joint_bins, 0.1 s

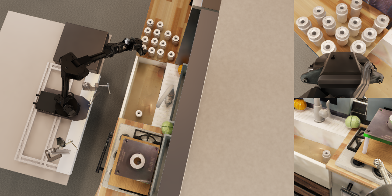R joints 57 25 15 -29 14 40, 254 366 54, 45 45 -77, 69 -72 -1, 47. Camera 399 -114 1241, -5 20 -98, 97 24 0

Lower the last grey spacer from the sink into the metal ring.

126 121 132 123 133 135 246
